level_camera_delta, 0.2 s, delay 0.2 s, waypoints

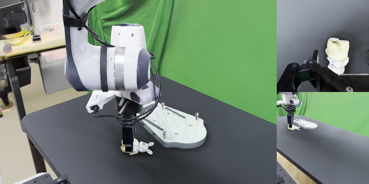R -24 467 595, 0 100 1, 5 -1 100, 81. Camera 499, 0 45 89, 100 0 0

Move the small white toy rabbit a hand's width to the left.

R499448493499498500507
